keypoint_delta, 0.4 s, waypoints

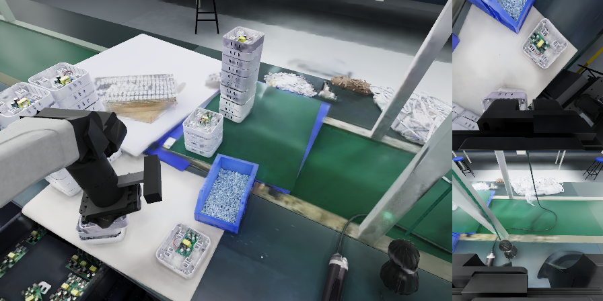R 416 356 76, 33 66 67, 89 1 -45, 74. L -242 490 245, 8 100 -3, 21 -4 -98, 2. Camera 585, 1 73 68, 100 -2 0

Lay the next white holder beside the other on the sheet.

R500500500 L652487445505501526490499508
